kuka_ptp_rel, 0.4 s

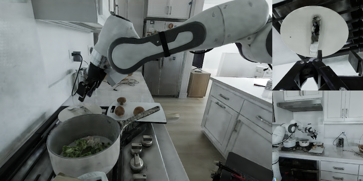R joints 12 25 15 -86 -8 139 2, 726 330 173, 42 21 -88, -44 90 0, 50. Camera 225 584 408, 61 -71 -35, -75 -66 5

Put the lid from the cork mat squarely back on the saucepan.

PTP_REL {A1 -0.06, A2 4.45, A3 -0.63, A4 5.16, A5 -0.34, A6 -0.65, A7 -0.24}
GRIP(49.7)
